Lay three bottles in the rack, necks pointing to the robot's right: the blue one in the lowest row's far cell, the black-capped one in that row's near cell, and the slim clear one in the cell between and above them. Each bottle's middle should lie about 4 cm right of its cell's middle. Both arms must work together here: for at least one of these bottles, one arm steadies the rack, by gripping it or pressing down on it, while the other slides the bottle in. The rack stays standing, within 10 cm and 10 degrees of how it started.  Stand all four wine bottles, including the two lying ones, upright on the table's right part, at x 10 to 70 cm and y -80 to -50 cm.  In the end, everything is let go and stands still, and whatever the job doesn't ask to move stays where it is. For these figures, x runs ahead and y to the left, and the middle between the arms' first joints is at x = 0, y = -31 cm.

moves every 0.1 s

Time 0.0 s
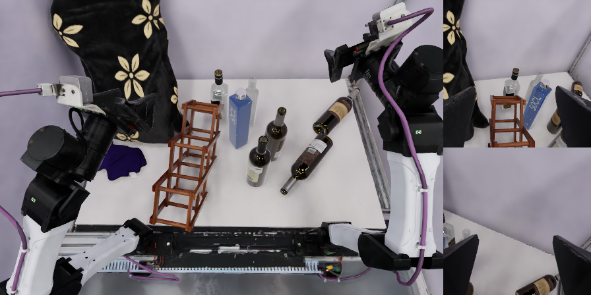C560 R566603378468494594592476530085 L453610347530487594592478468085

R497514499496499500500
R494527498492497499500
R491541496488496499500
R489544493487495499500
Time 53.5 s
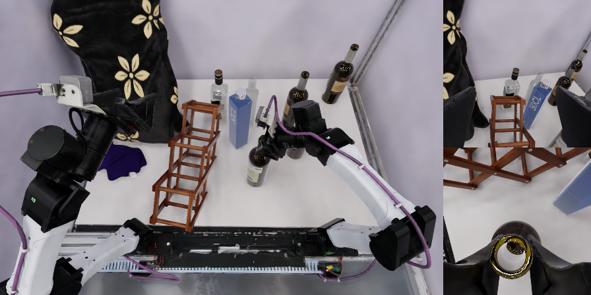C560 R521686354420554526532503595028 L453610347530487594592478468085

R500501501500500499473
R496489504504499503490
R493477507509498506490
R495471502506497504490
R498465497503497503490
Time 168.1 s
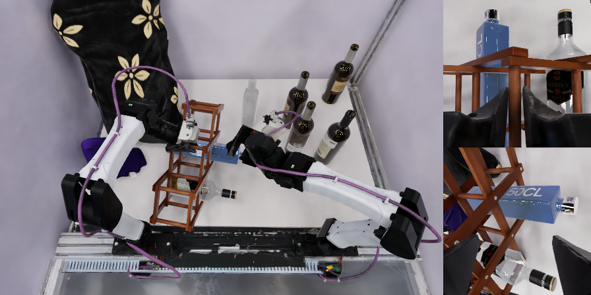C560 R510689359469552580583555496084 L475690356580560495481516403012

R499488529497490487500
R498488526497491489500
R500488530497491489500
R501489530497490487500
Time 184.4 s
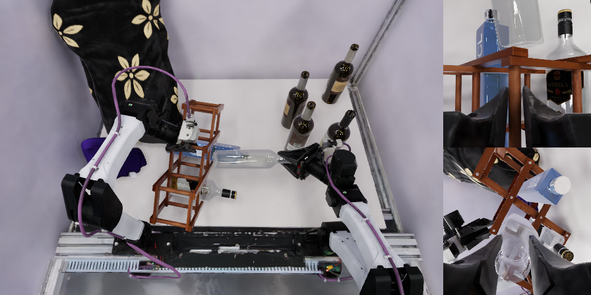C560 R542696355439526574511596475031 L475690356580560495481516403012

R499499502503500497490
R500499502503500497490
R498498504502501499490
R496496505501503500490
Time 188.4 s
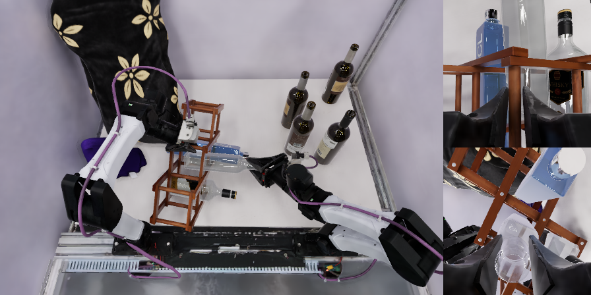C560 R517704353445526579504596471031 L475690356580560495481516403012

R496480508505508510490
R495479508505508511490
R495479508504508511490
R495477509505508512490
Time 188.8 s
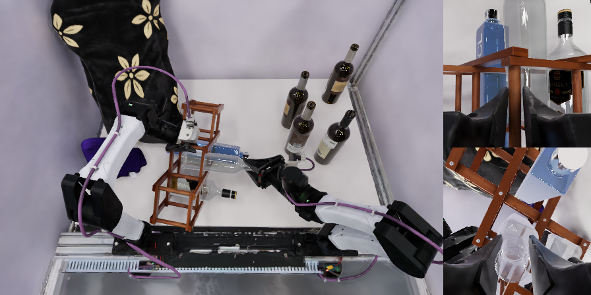C560 R514705353446526580502596471031 L475690356580560495481516403012

R495475510505508512490
R497474510505508512490
R497471511506507512490
R496468512506506512490
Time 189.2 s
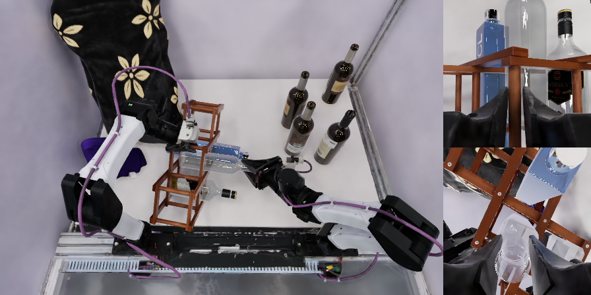C560 R513705353448525581500596471031 L475690356580560495481516403012

R494466513506506512490
R493465512506505512490
R491462513507505512490
R489458514507505513490
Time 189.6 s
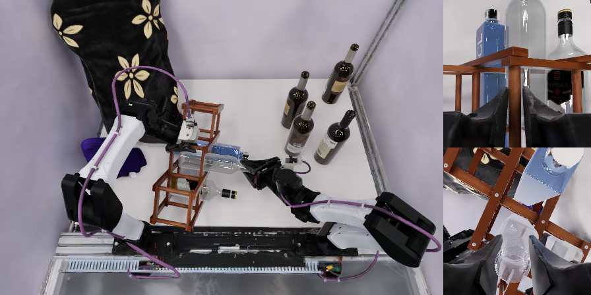C560 R512707353448526582501595470031 L475690356580560495481516403012

R488455515508505514490
R489455515508505514490
R489456515508505514490
R491458514507505513490
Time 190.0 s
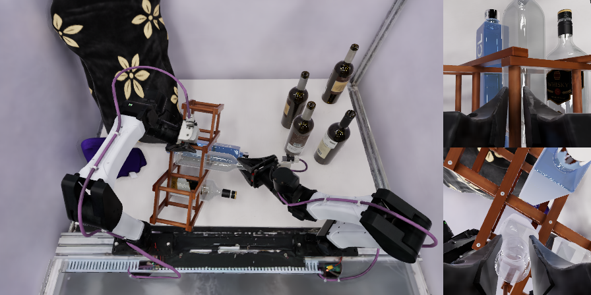C560 R509704355448524582499596471031 L475690356580560495481516403012

R490460513507505513490
R489462513506505513490
R488464513506505513490
R488465513506505512490
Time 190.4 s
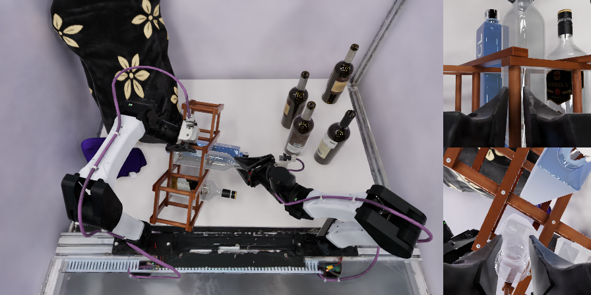C560 R507705355448524582498596471031 L475690356580560495481516403012

R488464514506505513490
R488462514506505513490
R490461514506505513490
R493464512506505513490
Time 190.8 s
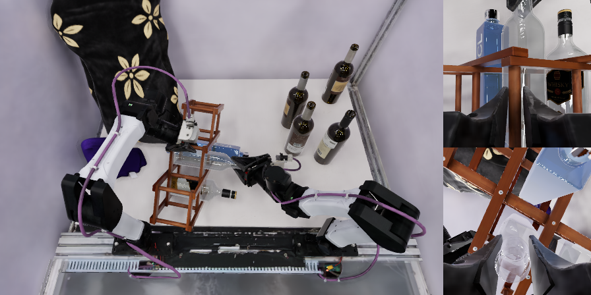C560 R504705356448524582498596470031 L475690356580560495481516403012

R496468511506505512490
R497472510506505511490
R498475509505505511490
R498477508505504510490
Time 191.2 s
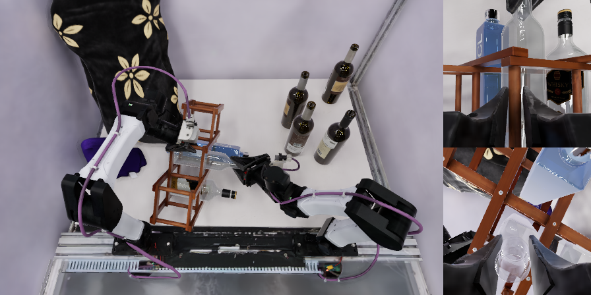C560 R503705356448524582498596471031 L475690356580560495481516403012

R499479508505504510490
R500481507504504509490
R500483506504504509490
R501485505504504508490
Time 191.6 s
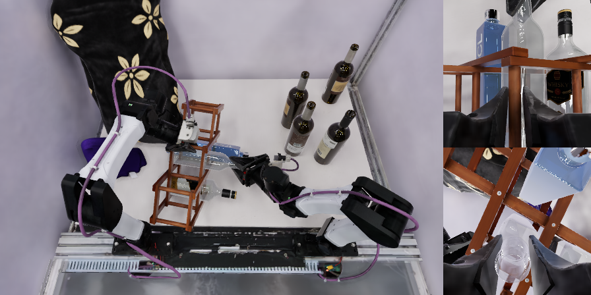C560 R503706356447523582497596471031 L475690356580560495481516403012

R502487505504504508490
R503490504503504507490
R504491504503504507490
R503491504503504507490
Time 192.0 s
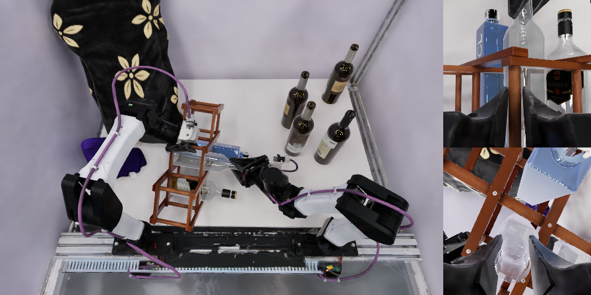C560 R503708356447523582497596471031 L475690356580560495481516403012

R503492504503503506490
R504494504502503506490
R504495504502503505490
R503498503502503504490
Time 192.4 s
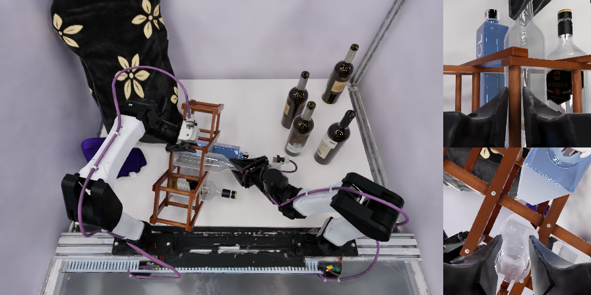C560 R502708356447522582496596471031 L475690356580560495481516403012

R501500503501502504490
R502502503501502503490
R502503502
R502505502501501501490
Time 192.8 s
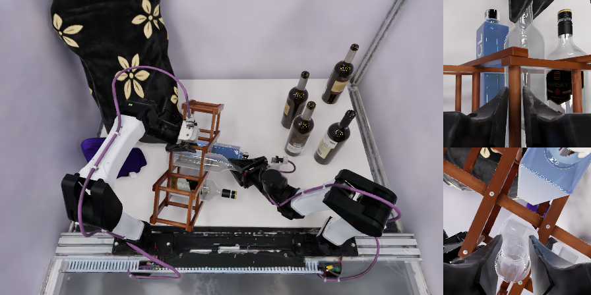C560 R502709356446521582494596472031 L475690356580560495481516403012

R502505502
R503504501500501500534
R504503501500502499534
R505503501500502499532
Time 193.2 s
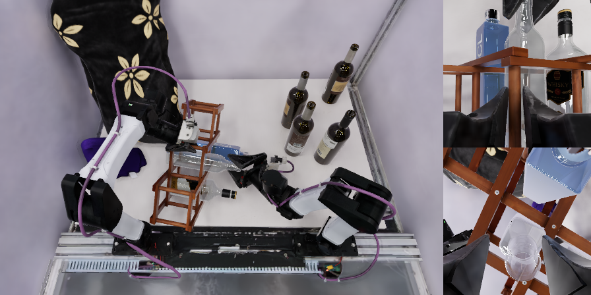C560 R501707357445516582490596474062 L475690356580560495481516403012

R506510501499502496500
R506514500498502494500
R506514500498502494500
R505514499498501495500
R505514500497501495500
R505512500498501495500
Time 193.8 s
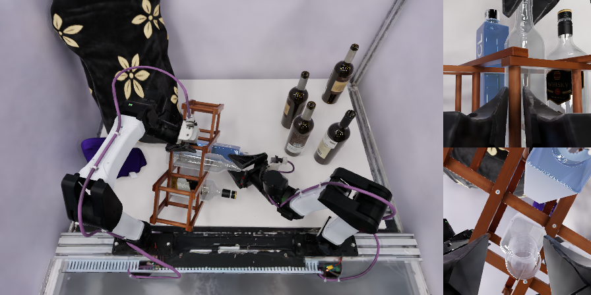C560 R501708356445517582490596474063 L475690356580560495481516403012

R503510500498501496500
R502508500499501497500
R502506500
R502503501
